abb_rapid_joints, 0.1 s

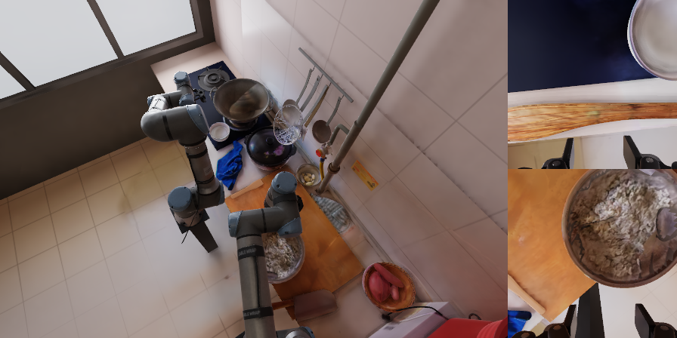R joints -24 -88 -95 -87 97 110, 289 45 374, -11 6 -99, -69 -72 3, 56. L joints -16 -109 -103 -58 90 79, 286 857 155, 0 0 -100, -10 -100 0, 49. Camera 58 -215 1419, 25 40 -88, 85 -52 0
T_ROB_R: MoveAbsJ [-24.2,-87.8,-94.5,-86.9,97.0,109.6], vmax, fine, tool0;
T_ROB_R: g_MoveTo 56.1;
T_ROB_L: MoveAbsJ [-16.2,-108.6,-103.5,-58.1,90.1,79.1], vmax, fine, tool0;
T_ROB_L: g_MoveTo 48.7;

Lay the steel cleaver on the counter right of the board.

T_ROB_R: MoveAbsJ [-30.7,-82.0,-107.9,-80.9,98.0,97.6], vmax, fine, tool0;
T_ROB_R: g_MoveTo 56.3;
T_ROB_L: g_MoveTo 49.0;
